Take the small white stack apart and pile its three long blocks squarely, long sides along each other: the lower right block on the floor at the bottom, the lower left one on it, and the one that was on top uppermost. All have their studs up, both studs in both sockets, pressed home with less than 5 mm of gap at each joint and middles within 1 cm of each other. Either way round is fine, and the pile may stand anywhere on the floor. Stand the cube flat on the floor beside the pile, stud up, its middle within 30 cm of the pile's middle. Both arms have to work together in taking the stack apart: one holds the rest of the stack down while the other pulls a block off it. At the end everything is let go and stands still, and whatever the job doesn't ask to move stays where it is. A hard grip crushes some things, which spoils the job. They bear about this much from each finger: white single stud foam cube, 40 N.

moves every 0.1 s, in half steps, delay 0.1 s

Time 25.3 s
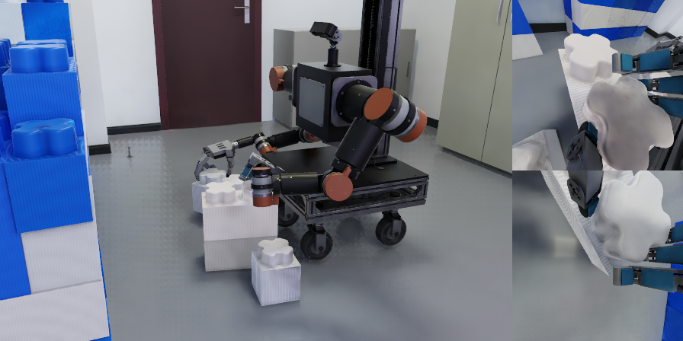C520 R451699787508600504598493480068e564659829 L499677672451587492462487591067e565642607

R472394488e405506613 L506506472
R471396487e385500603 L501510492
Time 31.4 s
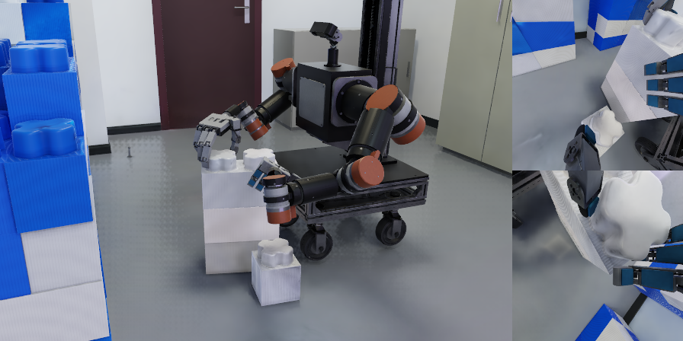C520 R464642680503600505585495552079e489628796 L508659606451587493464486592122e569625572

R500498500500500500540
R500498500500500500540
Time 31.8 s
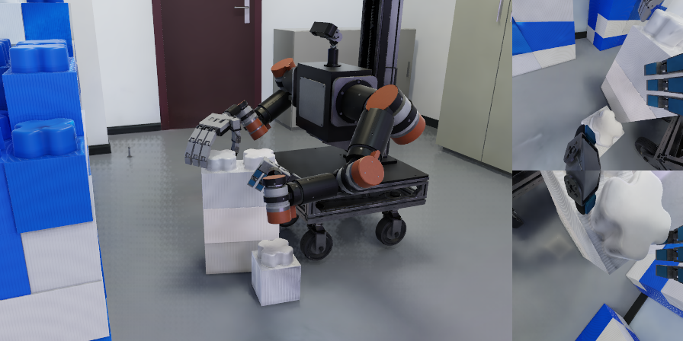C520 R464642680503600506585495552136e489628796 L508659606451587493464486592123e569625572

hold
hold
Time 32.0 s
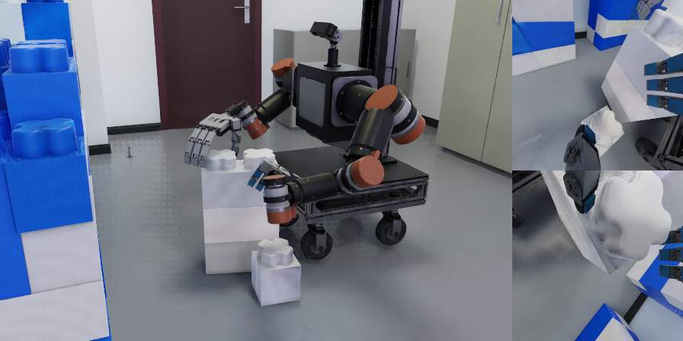C520 R464642681502600506585495552139e488627796 L508659606451587493464486592123e569625572

hold
hold
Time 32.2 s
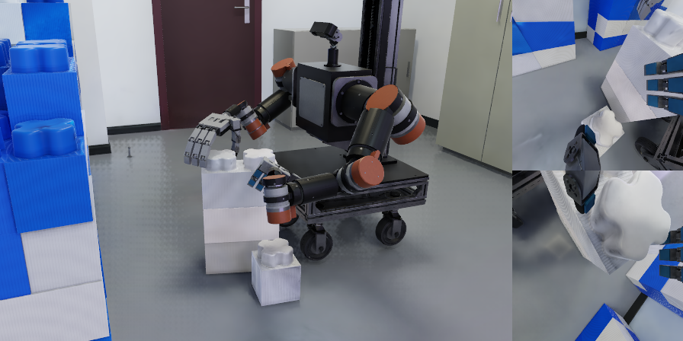C520 R464642681503600506585495552139e488627796 L508659606451587493464486592123e569625572

hold
hold
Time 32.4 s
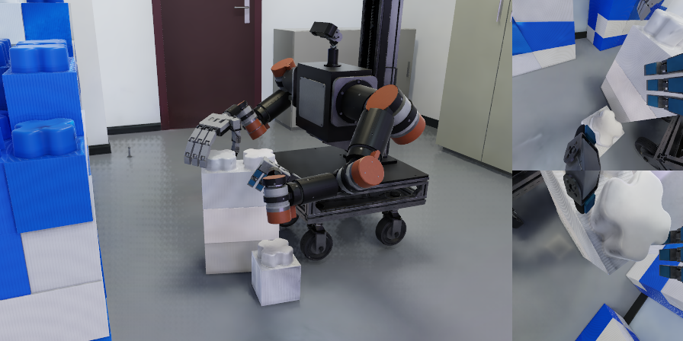C520 R464642680503600506585495552139e488627796 L508659606451587493464486592123e569625572

R500486500
R500474500
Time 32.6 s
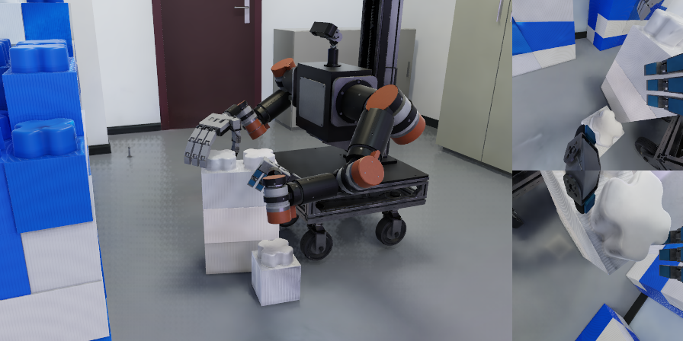C520 R464641681503600506585495552139e488627796 L508659606451587493464486592123e569625572

R498454499
R498438499
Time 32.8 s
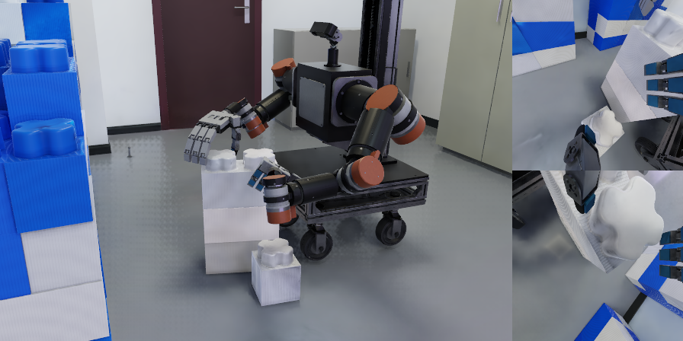C520 R464637681503600506585494552139e486624796 L508659606451587493464486592123e569625572

R497434503
R495438507
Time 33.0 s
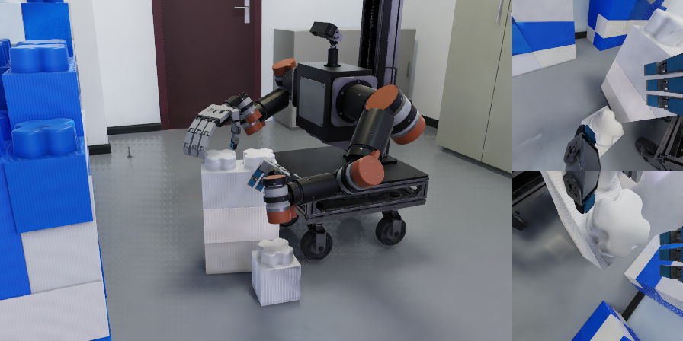C520 R464632681503600506585494552139e484621795 L508659606451587493464486592123e569625572

R482456534
R471476558
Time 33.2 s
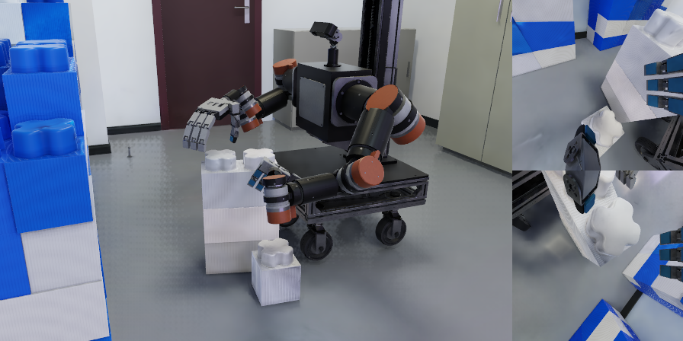C520 R463625683503600506585495552140e481616796 L508659606451587493464486592123e569625572

R461490575
R455498584e485526567
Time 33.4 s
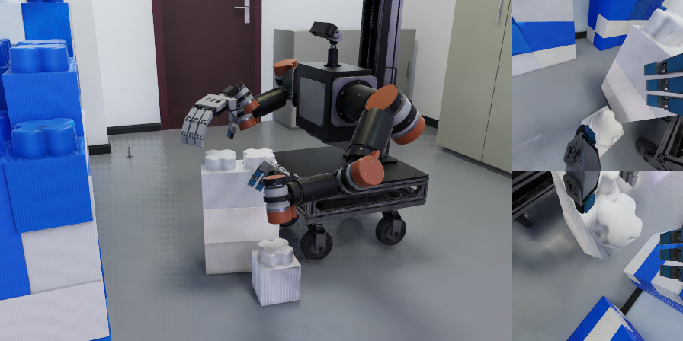C520 R460623690502600506585495552140e478616802 L508659606451587493464486592123e569625572

R453502590e491532567
R456500586
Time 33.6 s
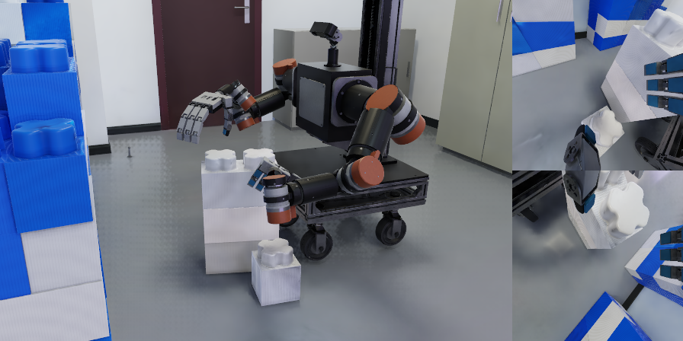C520 R456623697502600506585495552140e476618808 L508659606451587493464486592123e569625572

R460500577
R467500563
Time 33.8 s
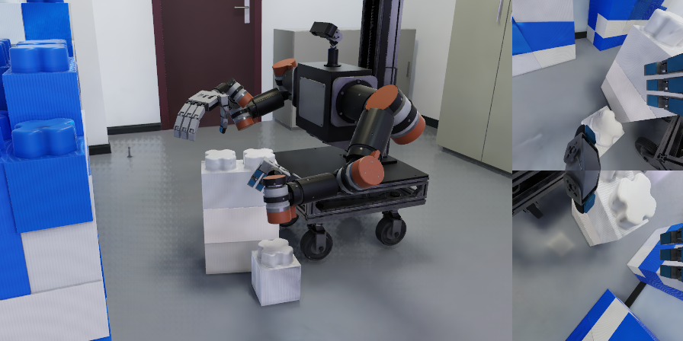C520 R450623708502600506585495552140e475620817 L508659606451587493464486592123e569625572

R476500543e499510532
R484500526e504512514
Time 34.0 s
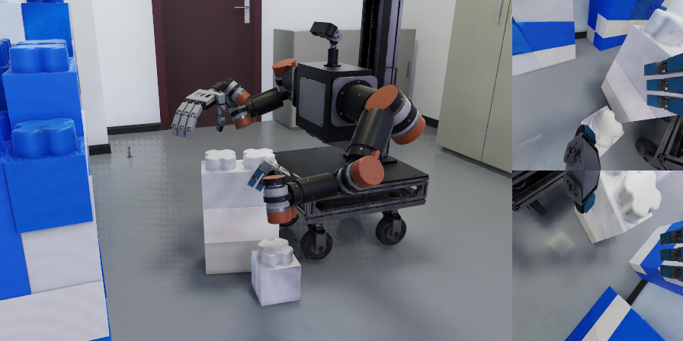C520 R447623714502600506585495552140e474620823 L508659606451587493464486592123e569625572

R496500511
hold
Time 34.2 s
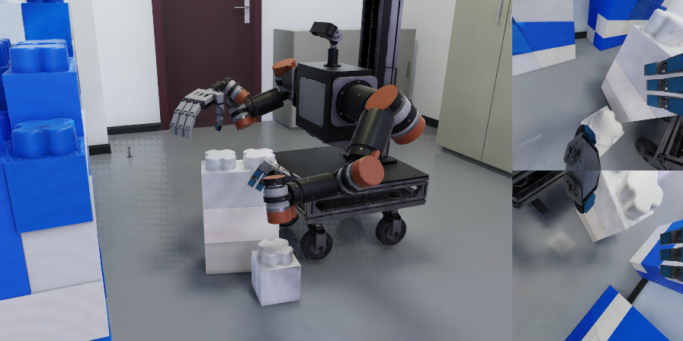C520 R446623716503600506585495552140e474622824 L508659606451587493464486592123e569625572

hold
hold
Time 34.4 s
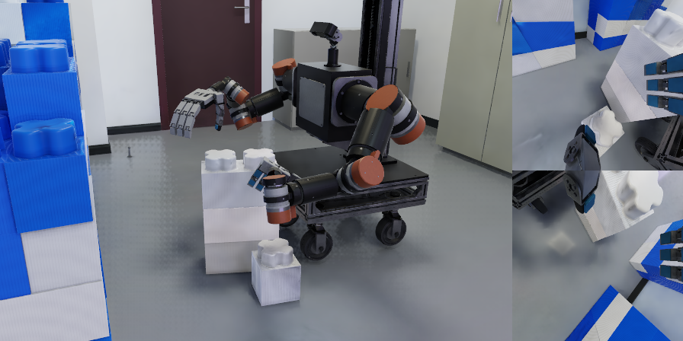C520 R446623716503600506585495552140e474622824 L508659606451587493464486592123e569625572

hold
hold
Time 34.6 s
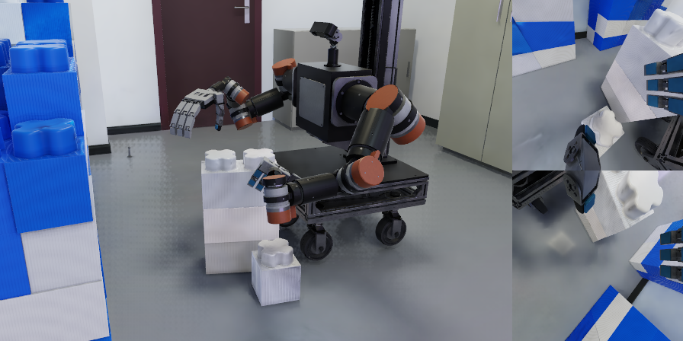C520 R446623716503600506585495552140e474622824 L508659606451587493464486592123e569625572

hold
hold
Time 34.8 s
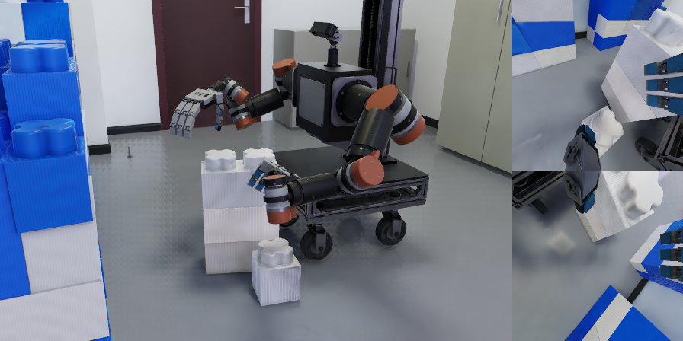C520 R446623716503600506585495552140e474622824 L508659606451587493464486592123e569625572

hold
hold
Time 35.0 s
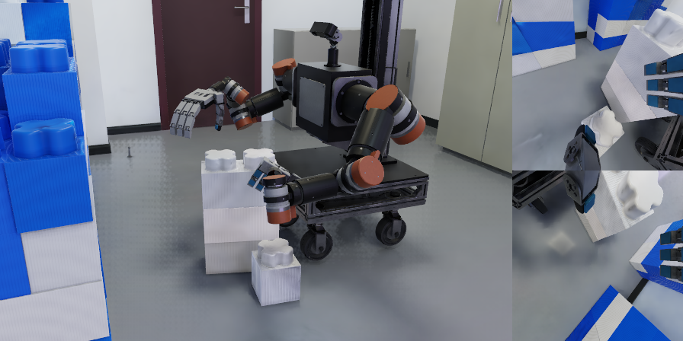C520 R446623716503600506585495552140e474622824 L508659606451587493464486592123e569625572

hold
hold
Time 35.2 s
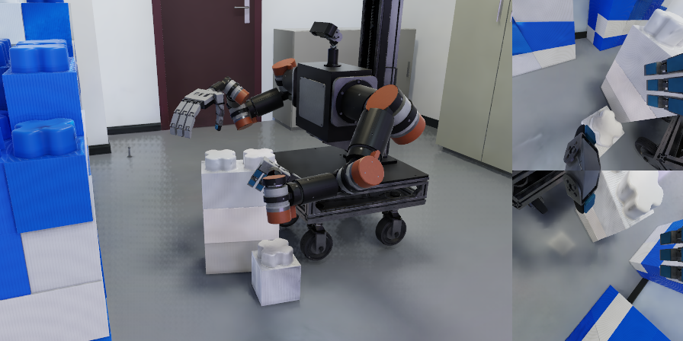C520 R446623716503600506585495552140e474622824 L508659606451587493464486592123e569625572

hold
hold
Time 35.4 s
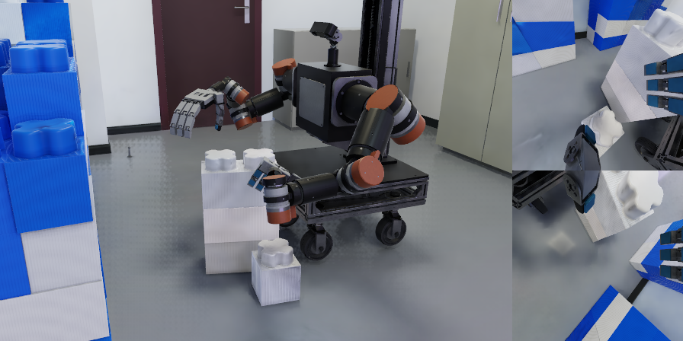C520 R446623716503600506585495552140e474622824 L508659606451587493464486592123e569625572

done
